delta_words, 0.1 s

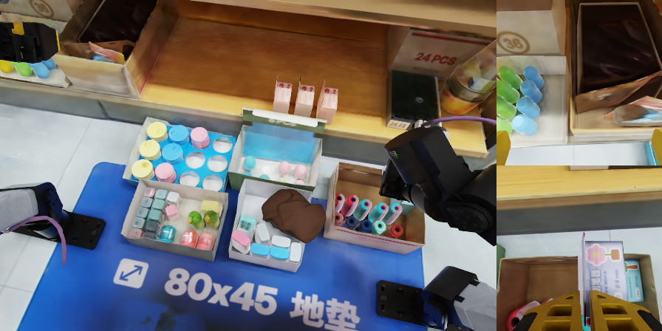R 289 539 274, 13 77 63, 97 2 -23, 2. L -409 405 495, 17 58 80, 98 0 -21, 93. Camera 703, 0 88 47, 100 0 0

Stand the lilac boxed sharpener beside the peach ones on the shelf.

R left 7 up 40 away 2 tipnear 1 ccw 3 tipright 1 close 2 L tipaway 0
